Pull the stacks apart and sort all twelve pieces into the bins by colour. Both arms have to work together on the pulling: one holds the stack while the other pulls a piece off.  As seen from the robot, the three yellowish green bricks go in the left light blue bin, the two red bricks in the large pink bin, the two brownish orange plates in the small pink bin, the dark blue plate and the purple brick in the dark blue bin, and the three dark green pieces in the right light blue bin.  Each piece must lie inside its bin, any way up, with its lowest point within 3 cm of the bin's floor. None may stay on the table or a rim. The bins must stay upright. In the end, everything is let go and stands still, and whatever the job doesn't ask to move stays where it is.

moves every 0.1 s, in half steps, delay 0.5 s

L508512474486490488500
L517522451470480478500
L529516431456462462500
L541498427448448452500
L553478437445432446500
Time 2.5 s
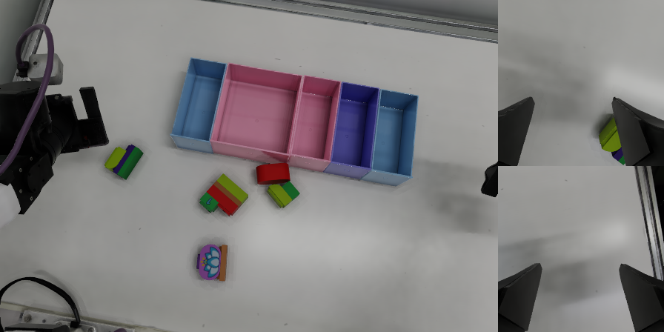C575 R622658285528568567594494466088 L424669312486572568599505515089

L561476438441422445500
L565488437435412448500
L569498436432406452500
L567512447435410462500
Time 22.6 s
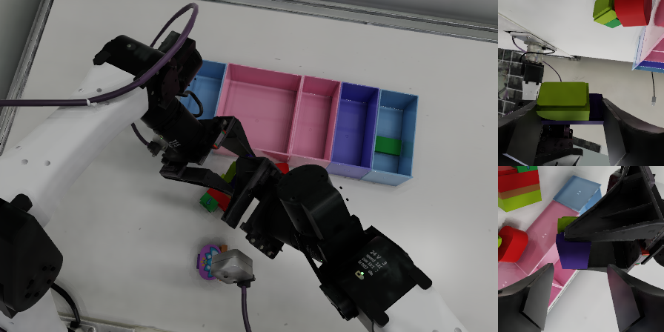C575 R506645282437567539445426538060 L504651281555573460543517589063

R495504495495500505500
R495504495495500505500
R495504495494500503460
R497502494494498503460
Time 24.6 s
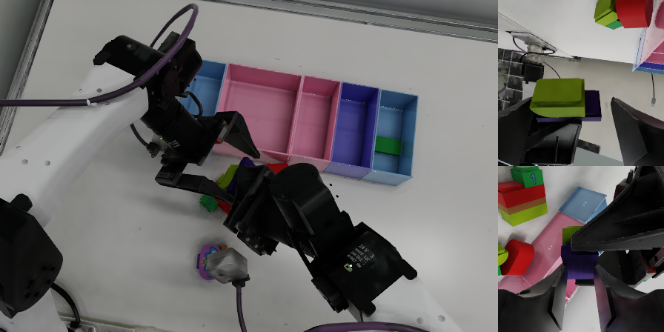C575 R504648281435568534446427542031 L503651281554574460542518589089

R504488510506504499490 L494506501504502497500
R503488508506502499490 L486512500
R501488506 L477518498
R501492504 L476516500500500500500
R500492502 L476514502
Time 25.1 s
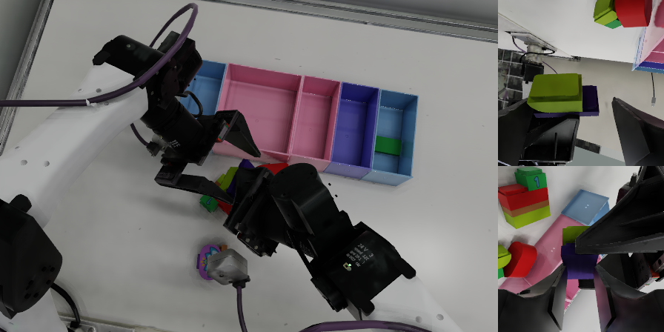C575 R504649281435568534445427542031 L503651281554574460542517589089

R500494500 L481510507
R498494500 L483508507
R498494500 L487506506
R498494500 L489504506
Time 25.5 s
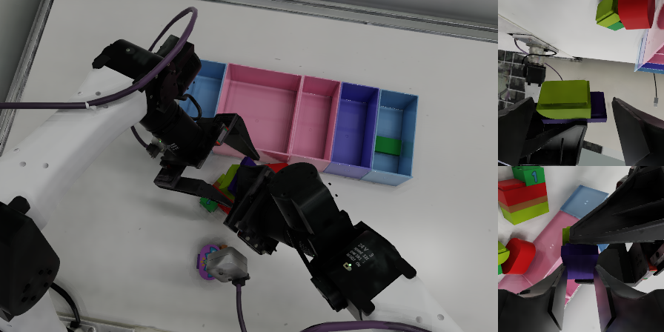C575 R504648282436568535445427542031 L502652279554574459544517588089

R500494500 L488504504
R500494500 L488504504
R500494500 L490504504498498502460
R498494500 L492504503498500502460
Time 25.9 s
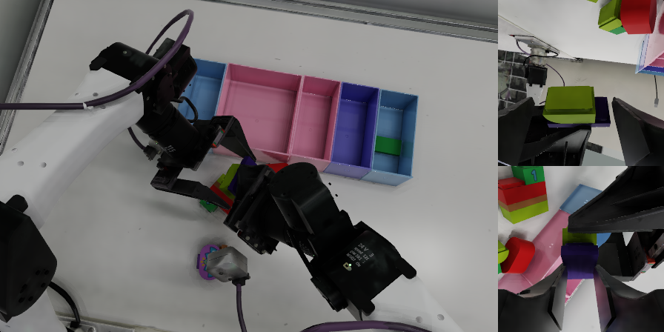C575 R504648282436568536445427541031 L501653279554573460544516588089

R498498498 L496504501498500502460
L499502496496500503460
L499502496496500503460
L499502496496500503460
R504496501 L499502496
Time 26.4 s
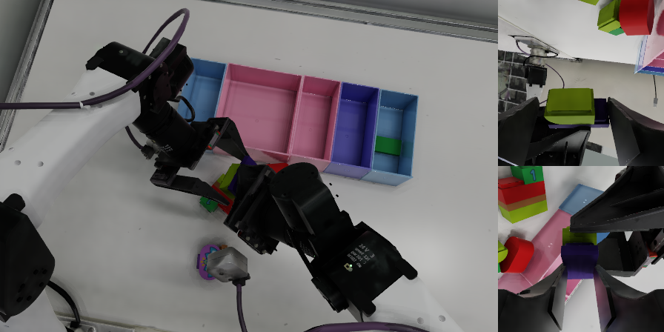C575 R504647281435568535445427540031 L500653280555574461543515589058

R508494499
R516486497
R525478492
R537470490
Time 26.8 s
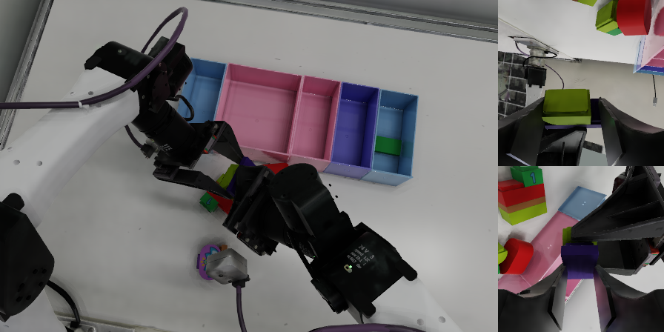C575 R504647281435568535445427540031 L500653280555574460543516589059

R547462489 L498504500
R545464493 L495508505
R546466495 L489516510505500505490
R538472498 L484522515506498509490
R535478501504504499490 L480526517508498511490
R531482503504506499490 L478528518508498513490
R518502497 L492516511505498503460
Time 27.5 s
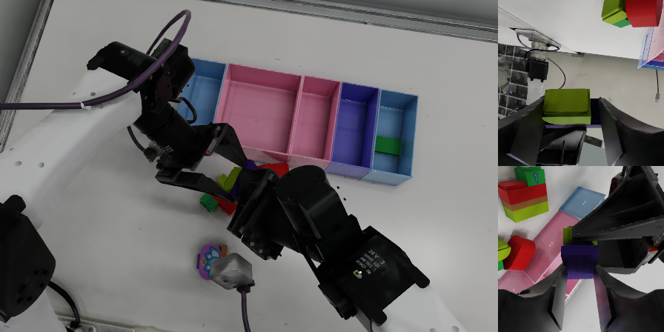C575 R506644279435568533445427541031 L502650278558570457544517588059

R507524495493500495490 L503508506502500500460
R507530495491500493490 L509504503501500496460
R507530495491500493490 L508502501
R507530495491500495490 L508502501
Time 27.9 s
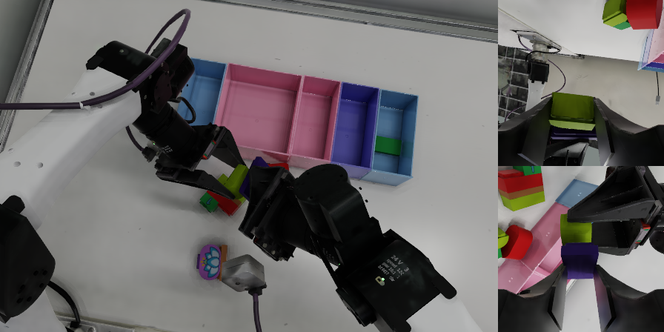C575 R510638280434565538447424538031 L499652279554574459543518588046

R505528495491500495490 L506500499
R505526495493500495490 L506498499
R503522493493500497490 L504496499
R501514496 L504496499
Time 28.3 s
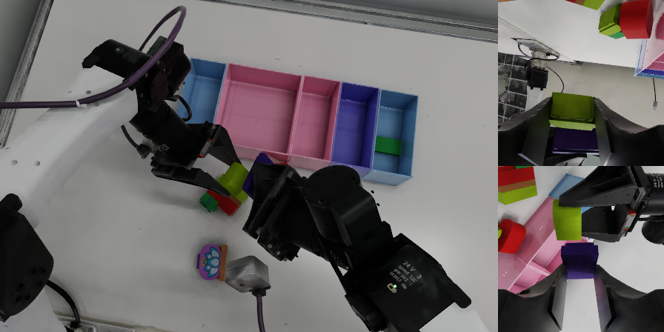C575 R510637280434564538447424537031 L499653280553575460543516589046

R499506496 L504496499
hold
hold
hold
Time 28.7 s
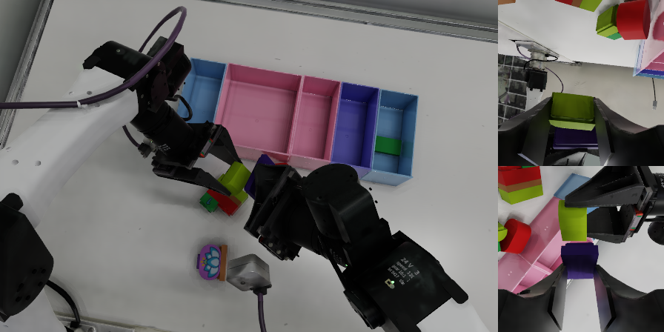C575 R511640280435567537446426540031 L499654281553575461543516589046

hold
hold
hold
R516518497479508497490 L492500503515520492490
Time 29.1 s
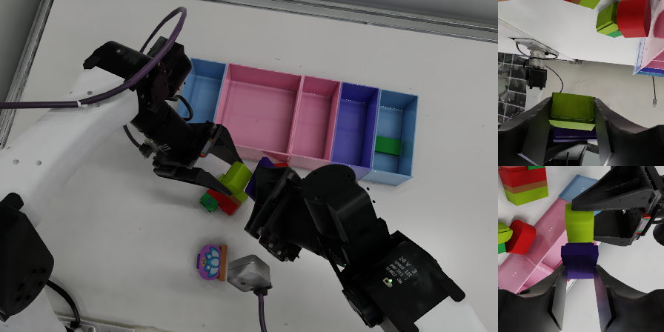C575 R511641279435567536446426540031 L500653280554574460543516589046

R532536495461518494490 L487502506532540485490
R559544517434538494490 L479504524558566473490
R577534540420554496490 L476502540581586463490
R592518556415568499490 L469502560595598461490
R602516553411574500490 L464506568602604464490
R609518533407576503490 L465510572602606468490
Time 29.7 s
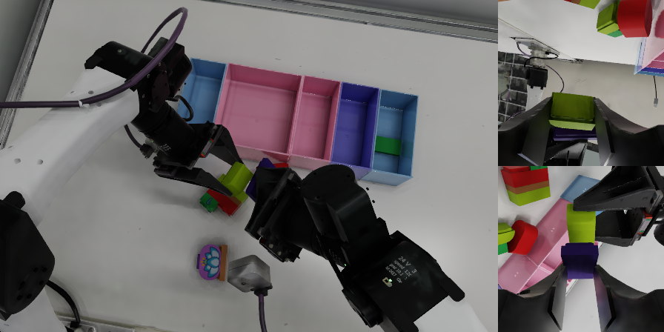C575 R513644279438571533445430546031 L500654280554574459548513587046

R611520521408576506490 L463512573601606472490
R611518533423574512490 L466512576601606476490
R605514552440572516490 L464510581604606479490
R586528545460556514490 L465508587607608483490
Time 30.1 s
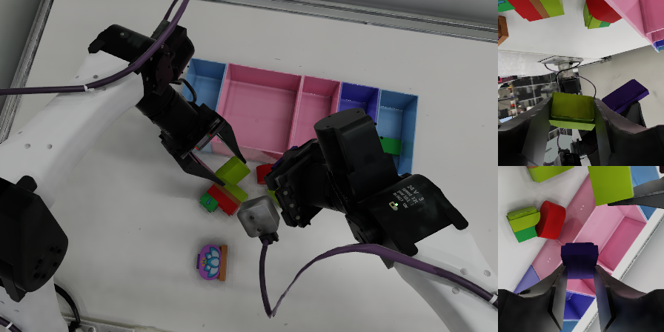C575 R526649292449583524463454581031 L498654288555576466575472560046

R568546534471540511490 L468506592609608487490
R532566509483520509490 L471502600612610492490
R506576511493510509490 L474502605615610496490
R489576496495504507490 L477498613615610500490
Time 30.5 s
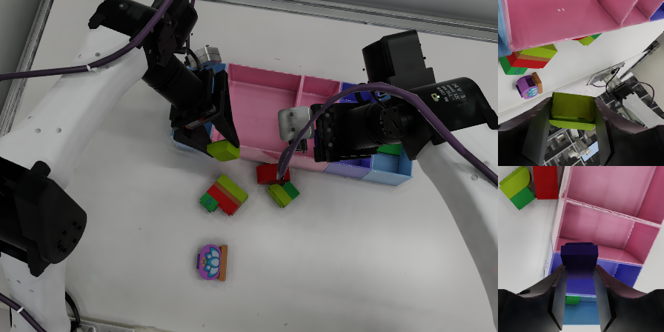C575 R545654304454588513499485599031 L496655299555580476583444502046

R487572492495502507490 L481494621620610501490
R485546492495500507490 L485486626622608505490
R487528494495500507490 L488478627623608509490
R486512498497500507514 L490472617617598512490
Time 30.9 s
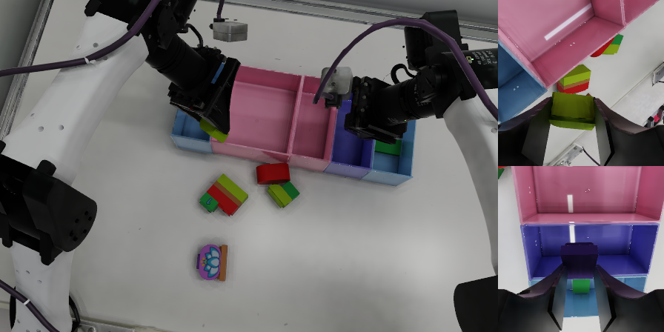C575 R556664308455588511517497598031 L493656310554583487563450440046

R485508496497500507514 L492452613615588510490
R485504496497500507513 L493460594594560505490
R487504496497500507500 L494476580575536500490
R487502496497500507500 L493508560553518500490
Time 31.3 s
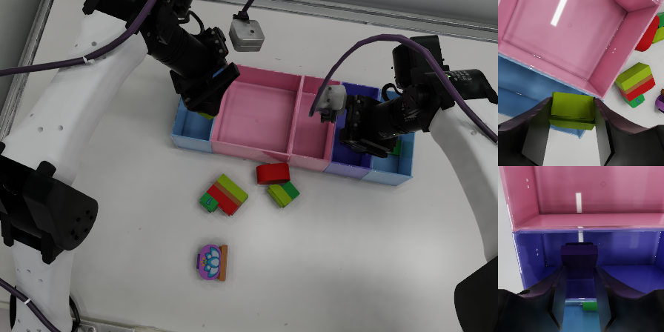C575 R557674306455589508518500598031 L491660322552585498521485403046

R487504496497500507500 L493534546536508500490
R487504496 L491536536527504502490
R491504495 L493528530523502502490
R495502497 L493512530521500503490
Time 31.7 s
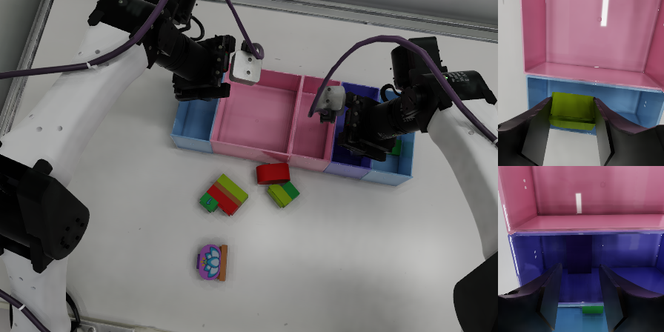C575 R556674306454589508518500598043 L491664330552585509487518403046

L492506526517500503490
L492492528517500503514
L492488528517500503514
L492488528517500503513
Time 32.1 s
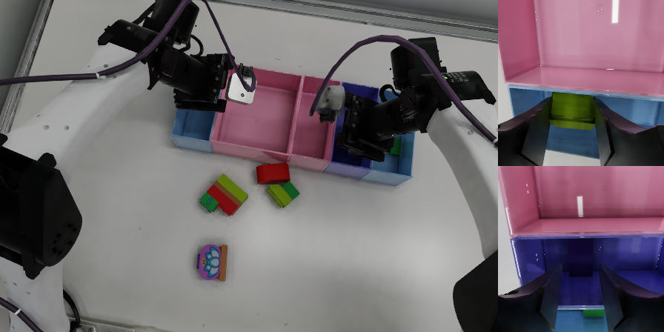C575 R555675306452588507518502598043 L490675329552585509483521404046

L492488526515500504500
L492488526515498504500
L492488524515498504500
L493490521512498502500
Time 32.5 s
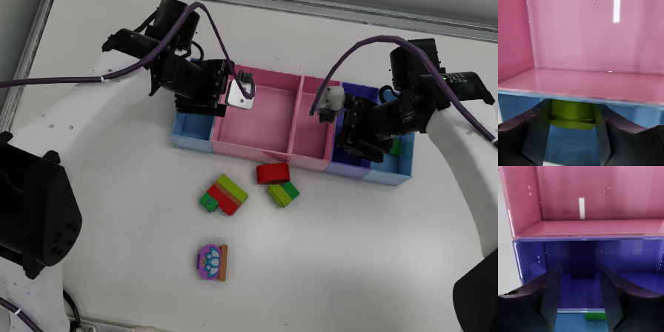C575 R555675305452587507518502598043 L490677329552585510482522404057

L494488515511500502500
L498484511508500501500
L499486506
L502486502
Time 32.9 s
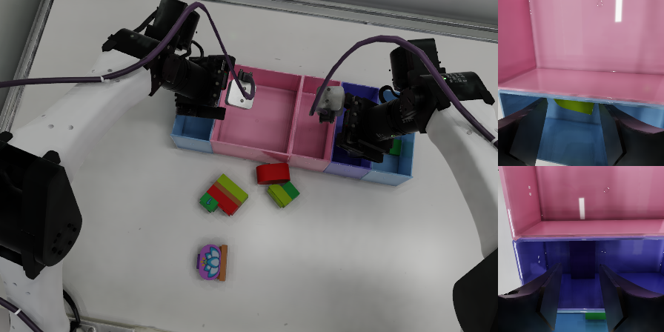C575 R555675305452587507518502598043 L489677330552585512482524405059

L502486500
L502484500
L502486500
L502490500
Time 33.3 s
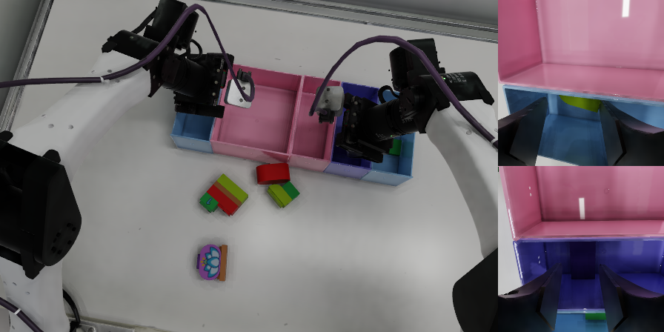C575 R555675305452587507518502598043 L488677332550585515482527405059

hold
hold
L502504498
L502502498
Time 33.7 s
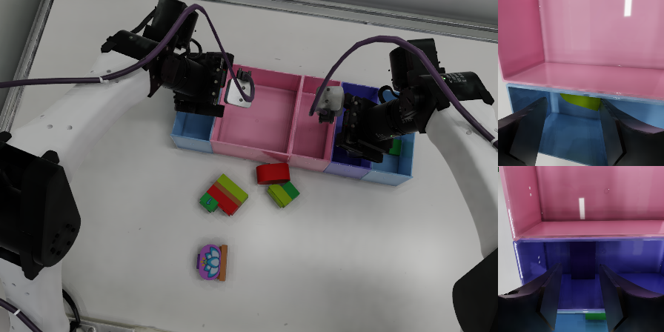C575 R555675305452587507518502598043 L488676333550585516482528406059

L502502498
L502502498
L502502498
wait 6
R500490488496500499500 L496496490496500501500
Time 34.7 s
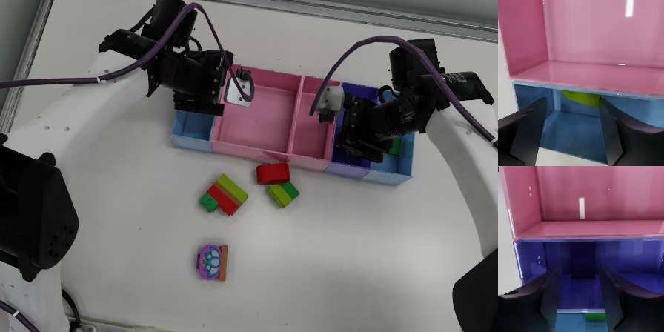C575 R555675305452587507518502598043 L488675332551585516482529406059

R501480478489500498500 L491490481492500501500
R500450476489500498500 L486466466486496504500
R499418480491500497500 L483438458485494504500
R497408505502500500500 L472400450479476507500
R497416519508500501500 L463374445473458510500
R500448510 L457376430470424513505
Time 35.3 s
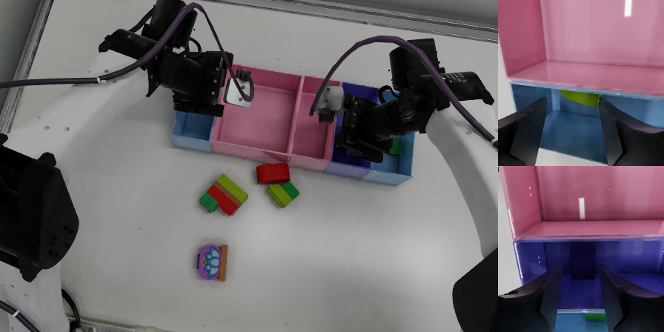C575 R555675305452587506518503598043 L488676331550585515482527405059

R502476500 L452396416464394518505
R503496491 L467450380457376521517
R501500494 L493494355455370523514
L532548343459378523521
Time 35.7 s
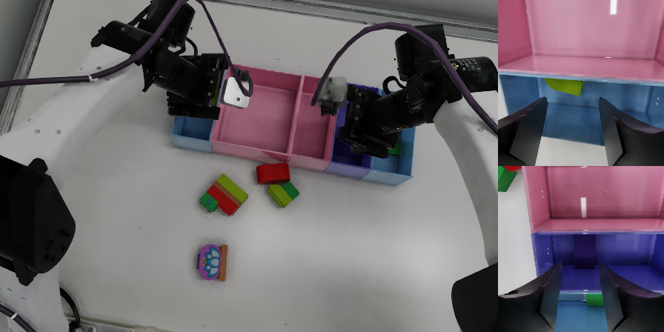C575 R554663306452587507518501598043 L485667326547588510487518402059

L555578351467388521512
L569596372479408522509
L574600389489426518500
L556578420496452515500
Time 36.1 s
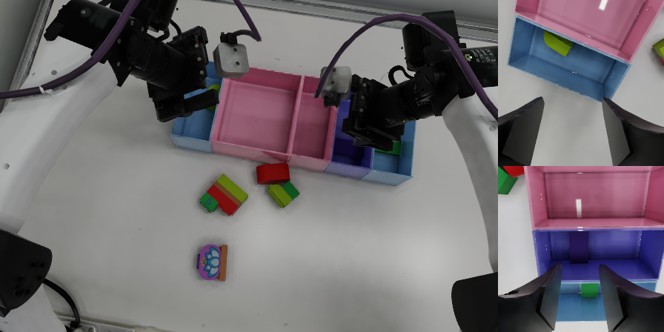C575 R554660306451587508518501598043 L481652313535592517533504406077

L542562443500474512500
L519540477504484510500
L503532495504488510500
L496528501504492510500
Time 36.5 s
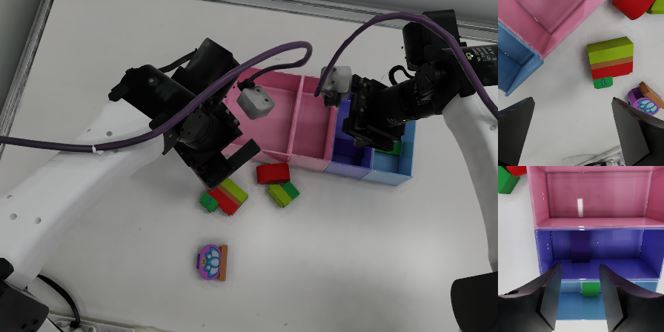C575 R554660306452587507518502598043 L491664288517598509567495426088

L494528501503494508500
L494528501503496508500
L494528501501496508500
L494524499501498508500
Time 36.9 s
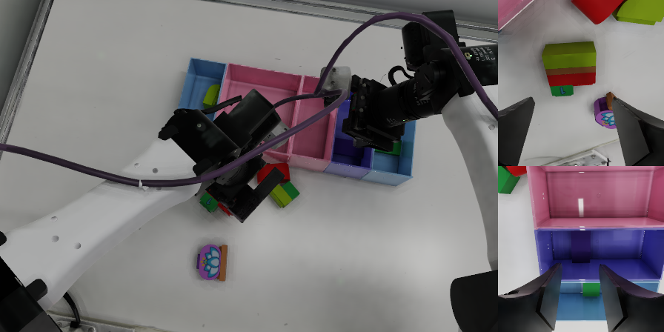C575 R554660306452587507518502598043 L497669280514599509574496433088

L498518500
L498512498
L498506498
hold
